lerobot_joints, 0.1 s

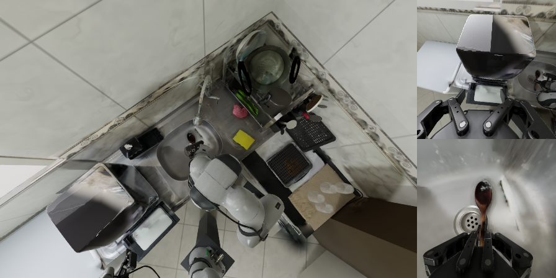R joints -1 43 1 -147 18 211 6, 469 -269 36, 35 -15 -92, -40 -92 0, 13. L joints 4 -64 6 -158 4 124 7, 352 269 543, 51 3 -86, 1 -100 -3, 90. Camera 325 -225 1315, 11 -12 -99, -75 -66 0
{"right_j1.pos": -0.8, "right_j2.pos": 42.6, "right_j3.pos": 1.2, "right_j4.pos": -146.8, "right_j5.pos": 18.0, "right_j6.pos": 210.9, "right_j7.pos": 6.2, "right_grip.pos": 14, "left_j1.pos": 4.1, "left_j2.pos": -64.2, "left_j3.pos": 6.1, "left_j4.pos": -158.4, "left_j5.pos": 3.9, "left_j6.pos": 124.1, "left_j7.pos": 6.5, "left_grip.pos": 100}

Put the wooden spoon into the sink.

{"right_j1.pos": -1.0, "right_j2.pos": 42.1, "right_j3.pos": 1.4, "right_j4.pos": -147.1, "right_j5.pos": 17.6, "right_j6.pos": 210.3, "right_j7.pos": 6.0, "right_grip.pos": 39, "left_j1.pos": 4.1, "left_j2.pos": -64.2, "left_j3.pos": 6.1, "left_j4.pos": -158.4, "left_j5.pos": 3.9, "left_j6.pos": 124.1, "left_j7.pos": 6.5, "left_grip.pos": 100}
